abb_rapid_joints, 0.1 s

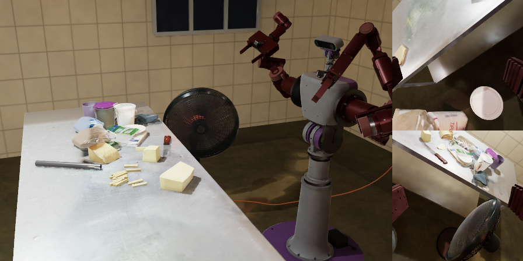R joints 142 21 -45 -116 129 111 16, 168 -482 385, 85 2 -53, 26 -89 39, 92. L joints -35 51 -42 -111 -101 128 -35, 363 380 393, 65 2 -76, -48 -77 -42, 92. Base. Camera 1317 1547 789, -36 -87 -34, -92 38 0
T_ROB_R: MoveAbsJ [141.9,20.6,-44.7,-115.9,128.9,111.3,15.7], vmax, fine, tool0;
T_ROB_R: g_MoveTo 92.0;
T_ROB_L: MoveAbsJ [-34.8,51.3,-41.8,-111.2,-100.8,128.0,-34.7], vmax, fine, tool0;
T_ROB_L: g_MoveTo 92.0;
Set_base [0.0,0.0,0.0];

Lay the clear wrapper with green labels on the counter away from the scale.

Set_base [9.4,2.7,0.0];
